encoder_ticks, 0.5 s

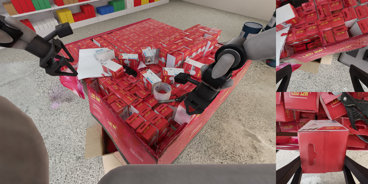R joints -105 41 -114 -104 103 41 1, 377 -143 84, 8 9 -99, 69 -72 -1, 57. L joints -69 87 -62 -106 45 20 -59, 471 298 213, 25 -52 -82, -90 -43 -1, 89. Torso joints 709. Base. Camera 68 61 500, 69 1 -73, 0 -100 -1
848,2512,748,861,3216,2517,2058,57,1263,3035,1348,845,2556,2271,1373,89,709,0,0,2048

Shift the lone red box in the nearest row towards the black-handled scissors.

873,2501,742,870,3211,2499,2070,55,1263,3035,1348,845,2556,2271,1373,89,709,0,0,2048
